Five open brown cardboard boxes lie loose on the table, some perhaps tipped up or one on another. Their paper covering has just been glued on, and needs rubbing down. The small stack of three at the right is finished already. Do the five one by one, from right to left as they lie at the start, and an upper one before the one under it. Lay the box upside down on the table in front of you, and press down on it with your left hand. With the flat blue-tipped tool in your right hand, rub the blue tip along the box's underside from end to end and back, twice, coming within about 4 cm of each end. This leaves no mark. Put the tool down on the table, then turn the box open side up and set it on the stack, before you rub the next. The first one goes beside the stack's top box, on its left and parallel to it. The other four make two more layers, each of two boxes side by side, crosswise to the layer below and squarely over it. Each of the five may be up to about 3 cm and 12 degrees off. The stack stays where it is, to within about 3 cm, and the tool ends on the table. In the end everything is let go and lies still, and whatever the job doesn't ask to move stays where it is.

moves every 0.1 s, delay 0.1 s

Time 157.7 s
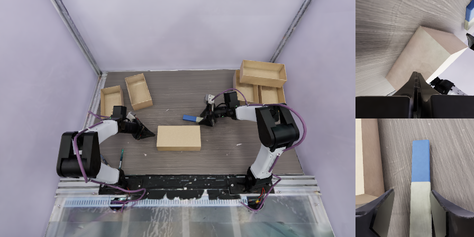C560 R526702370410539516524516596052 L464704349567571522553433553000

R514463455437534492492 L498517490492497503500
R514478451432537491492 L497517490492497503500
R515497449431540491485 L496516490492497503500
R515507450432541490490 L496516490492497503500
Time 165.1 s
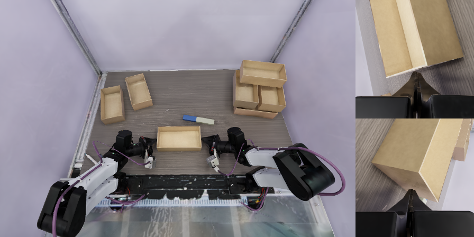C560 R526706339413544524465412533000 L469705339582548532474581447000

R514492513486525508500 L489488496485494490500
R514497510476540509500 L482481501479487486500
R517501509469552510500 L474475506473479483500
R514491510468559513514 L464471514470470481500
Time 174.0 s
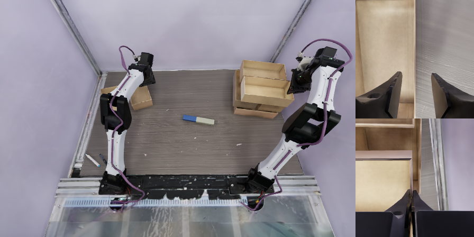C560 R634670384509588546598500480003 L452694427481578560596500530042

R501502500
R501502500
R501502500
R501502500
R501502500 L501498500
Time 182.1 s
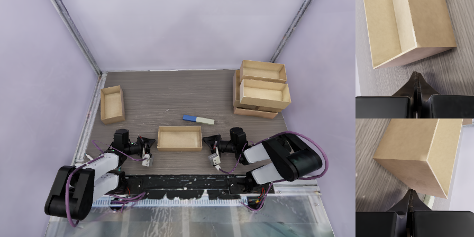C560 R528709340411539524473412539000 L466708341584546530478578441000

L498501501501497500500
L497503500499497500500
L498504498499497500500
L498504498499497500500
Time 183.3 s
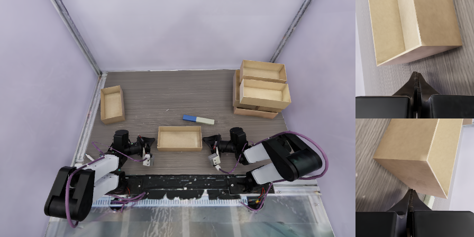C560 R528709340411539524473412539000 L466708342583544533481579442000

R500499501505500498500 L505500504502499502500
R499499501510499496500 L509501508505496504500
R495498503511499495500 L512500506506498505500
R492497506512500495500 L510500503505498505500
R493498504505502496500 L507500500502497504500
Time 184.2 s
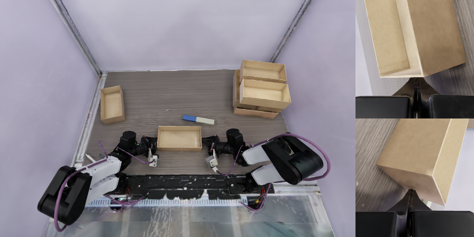C560 R526710340414543526467412534000 L470708342578549539476581446000

R493495494497497500500 L511497488495507499500
R494485492495497499500 L510486486493507499500
R495476491493497499500 L510476485491506498500
R494458492490500502500 L513456486490506494500
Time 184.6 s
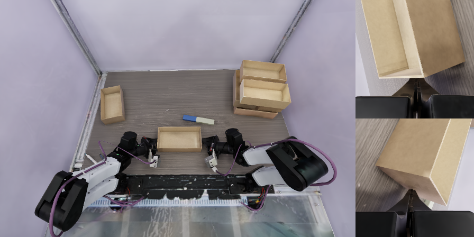C560 R526709339415546525465414538000 L470707340577552537474578443000

R493445495489503505500 L516441488490505489500
R491442495478507511500 L518437488482502481500
R488442492469510516500 L520437488475499474500
R486457490453515521500 L521448489463496466500
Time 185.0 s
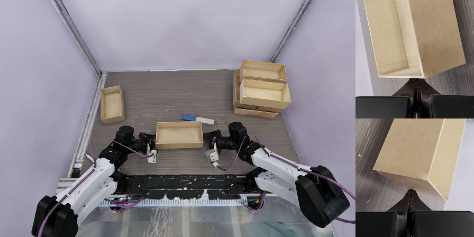C560 R526693340414544527472417548000 L470693341578550538483575436000

R485468489441519525500 L523455490455494461500
R485477488432522527500 L521467487444491460500
R485479489427523528500 L520475484436489460500
R485477490425524528500 L519476484432487462500
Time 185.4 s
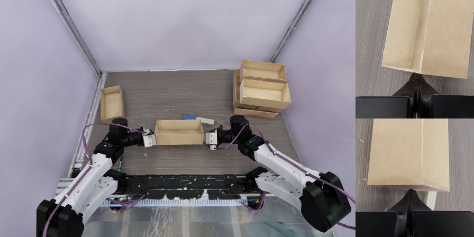C560 R525688340414542528504450586000 L470686342582544537517543411000

R484474492425525527500 L518476484429485464500
R484473493425526526500 L518474485429484467500
R484473494425526525500 L517473486428483468500
R485475493425527524500 L516477486426479469500
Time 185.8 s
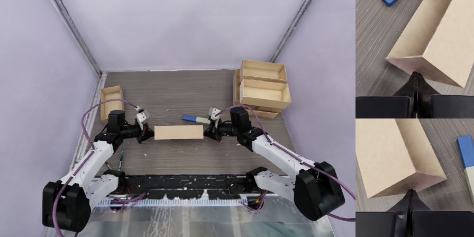C560 R525688340415544529541521589000 L469687342583546533547475415000

R486477493424528522500 L514479487425475471500
R489482494425533514500 L512484487425468477500
R492488495426536506500 L510487488424463483500
R493488494432536496500 L508488490430459491500
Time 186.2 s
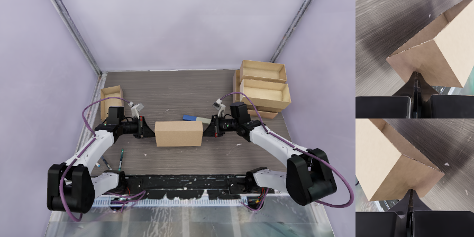C560 R526689340419553525559574533000 L469688342579554528561426472000

R493491493437535488500 L507488492434456498500
R491496497451530486500 L508495492447462500500
R490503499463524487500 L509504492458468501500
R489512501478516493500 L511510499474479497500
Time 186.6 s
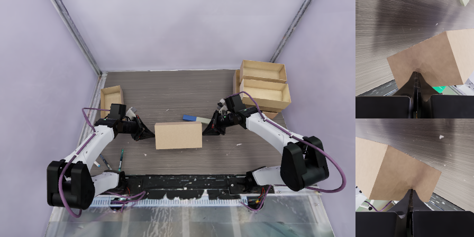C560 R526689341434573515568567469000 L467689341564572525561432540000

R488516507490509499500 L512511508488489494500
R487514513500502505500 L513513510496498491500
R486513515504497509500 L514514511501505490500
R487514515505497509500 L513513510502506490500
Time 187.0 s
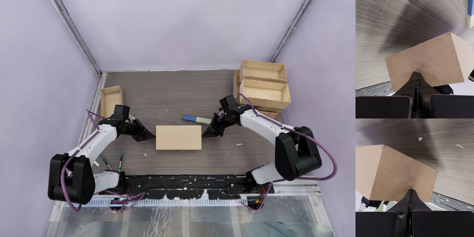C560 R527696341442581508569555453000 L466696342558578523556442559000

R488512516506497510500 L512511511503506489500
R489509511505497509500 L512507506503506489500
R491509506504497508500 L512505502502507490500
R496509500502495508500 L507502497501509490500
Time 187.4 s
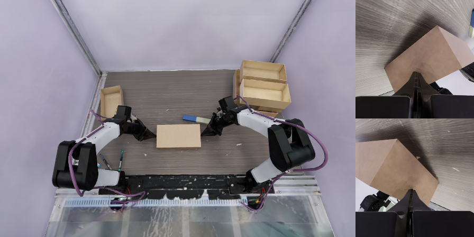C560 R527702345441580510568557454000 L466702346558578524555441559000

R501508497502494508500 L502500495500510489500
R507503495503493509500 L497496494501511489500
R513498493505492508500 L492492494503511489500
R511494504514490505500 L491490496503507494500
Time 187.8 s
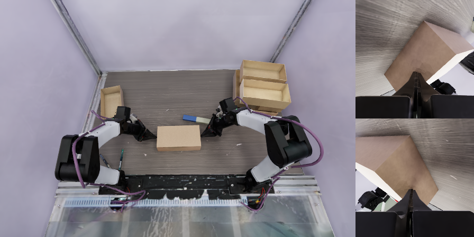C560 R527704345435576508566561457000 L466704345564575520555439557000

R507491516524488502500 L494488497501504497500
R500482523538478502500 L498482498500503498500
R496474530550470503500 L498474499501503498500
R494467537560465504514 L500469503504505497500
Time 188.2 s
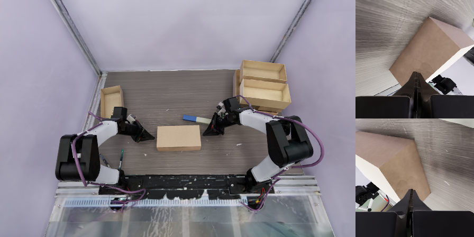C560 R529703347432573513569568476000 L464703344565574517555438557000

R493463543566462504508 L501467504507506497500
R493469543568461504517 L506473509510509497500
R494475542568461504507 L510479512513512497500
R496481540566462503518 L515485513513515498500
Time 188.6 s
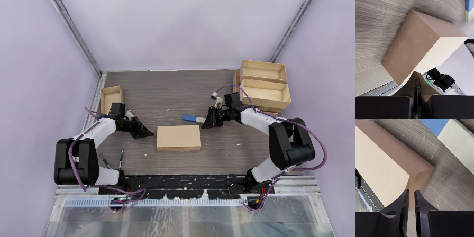C560 R528698356424561523564567537014 L464697346566573519556435551000

R496487539565464502512 L519490513513516498500
R497496538561466502519 L521494514513518499500
R497502537559468502512 L522496514514518498500
R498508531548474502519 L520494515514517498500
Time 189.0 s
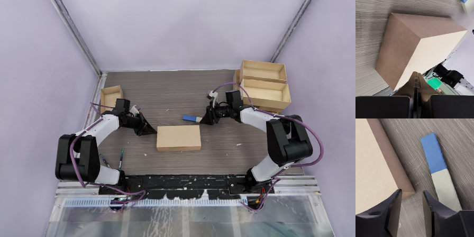C560 R527697365415546524542534584035 L469695349568571517562431538000

R499510527539479502511 L519493515514516498500
R500508519526487502518 L514493513511513498500
R501506513516493502511 L511493510508510497500
R501499510510497502508 L507494507506507497500
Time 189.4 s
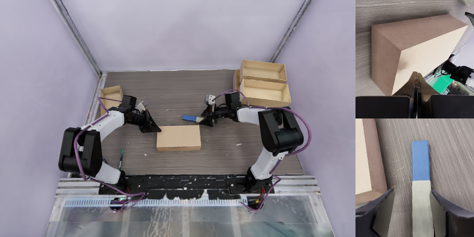C560 R527703369411540520525509596052 L474695351570570514566429525000

R501496508507499501500 L505494505504505497500
R501496506505499501500 L504494505504505497500
R502496505504500501500 L504494505504504497500
R502496505504500501500 L504494505504504497500
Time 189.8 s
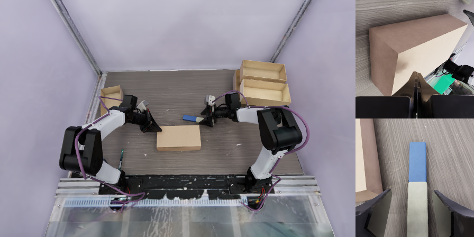C560 R526704371410539519523504597060 L475695351570570514566429522000

R502496505504500501500 L504494505504504497500
R502497504503500501500 L503494505503504498500
R501498503 L502496503502503499500
L501498501
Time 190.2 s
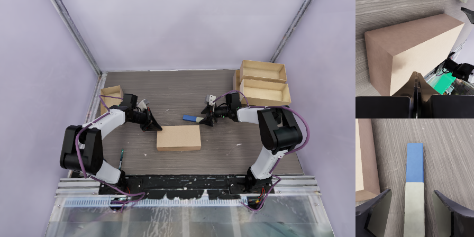C560 R527703372410538521523502597060 L475694353572568514565427518000

L500500497
L500501497
L500501497
L499501497
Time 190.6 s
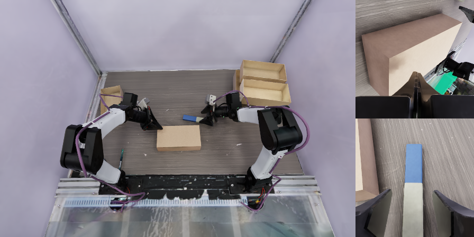C560 R527703372409537521523501597060 L476694353573567514565426516000

L499501498
hold
hold
hold
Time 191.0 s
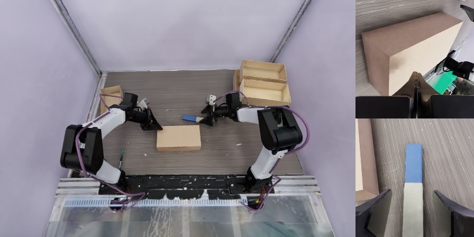C560 R527703372409537521523501597060 L476694352573568513566426517000

hold
R499506502501500500500 L500502501
R498511505502501500500 L500503502501499500500
R496522505 L499506502
R496529504 L499510503
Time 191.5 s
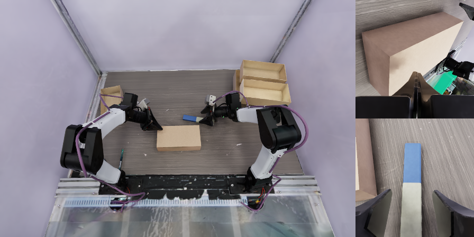C560 R527705373409537521523500597060 L476694352573568513566426517000

R498529501 L499511502
R499526496499500500500 L499512499
R499518495499500500495 L499510498
R500515496499501499495 L499509497
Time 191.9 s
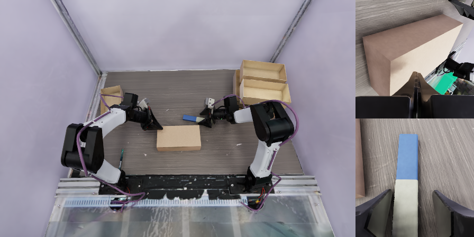C560 R526711375409535521522499598059 L476695353573567514565426516000

R501515494497501498500 L499508497
R502514493496502496500 L499508497
R503515492495502496500 L499508497
R503515492495502496500 L499507497
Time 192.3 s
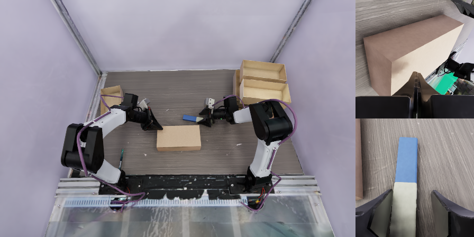C560 R525711375408533521521497598056 L476695353573567514565426516000

R504514490493502495460 L500504499
R505514487491502494460
R507502487494502492460
R509489487496502489471
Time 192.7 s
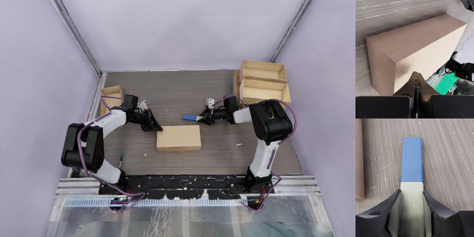C560 R525711374408533520520498598031 L476697353573567514565426516000

R513473479506499483471
R515458475516495478471
R516449467531489473490
R519450459540485468490
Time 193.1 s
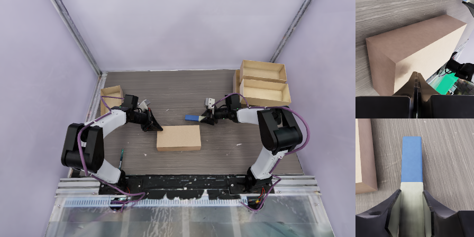C560 R528702370412543521518488598030 L476697353573567514565426516000

R522462453544483465490
R525473451545483462490
R525480456546485462490
R524481460547486463490
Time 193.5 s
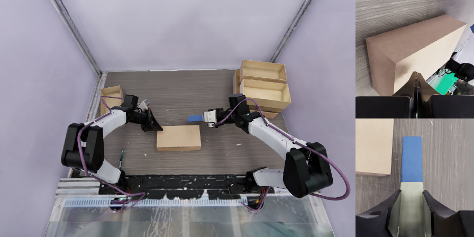C560 R530683358421553530492442581030 L476697353573567514565426516000

R523486462546488465490
R523490465546489467490
R519501470538492473490
R516509477531494478490
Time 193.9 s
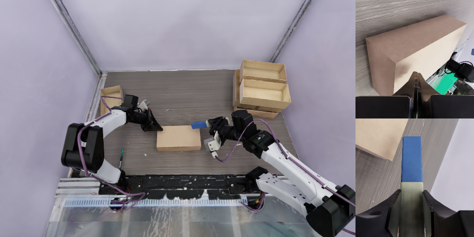C560 R532675344429556543461418542030 L476697353573567514565426516000

R512514488519498485490
R510517495510501490490
R509513501505503494490
R507507503504503496490
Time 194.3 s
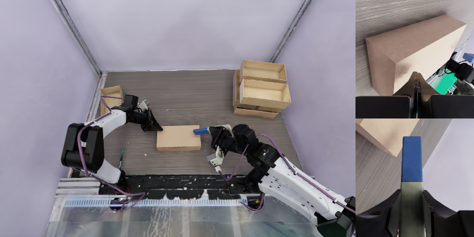C560 R534678337433556548448418524030 L476697353573567514565426516000

R505502504504503498490
R505501504503503498490
R505501504503503499490
R505501503503503499490
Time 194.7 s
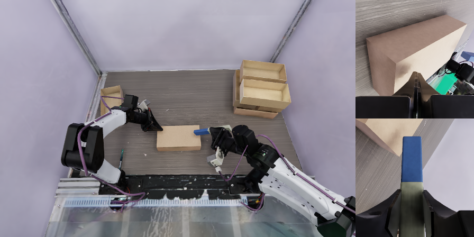C560 R534679337434557549447418523030 L476697353573567514565426516000

R504501503503503499490
R502500503502502499490
R500498502
R499498502
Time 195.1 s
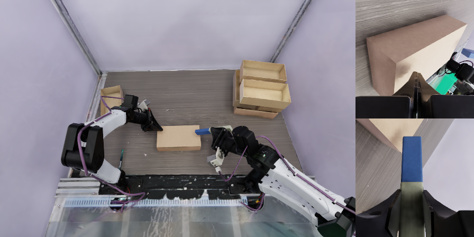C560 R535679338436557551446419523030 L476697353573567514565426517000

R499499501
hold
hold
hold
